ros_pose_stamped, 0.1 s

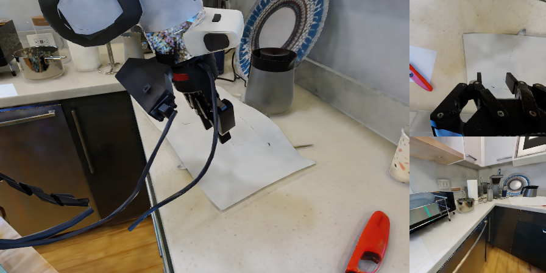R 424 -382 146, 31 -13 -94, 42 91 1, 50. Camera 71 -605 411, 68 48 -56, 57 -82 -1
pose: {position: {x: 0.4240, y: -0.3819, z: 0.1456}, orientation: {x: 0.210, y: 0.963, z: -0.032, w: 0.168}}
gripper: {position: 0.0498}

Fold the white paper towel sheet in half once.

pose: {position: {x: 0.4361, y: -0.4280, z: 0.1319}, orientation: {x: 0.203, y: 0.964, z: -0.035, w: 0.169}}
gripper: {position: 0.0497}
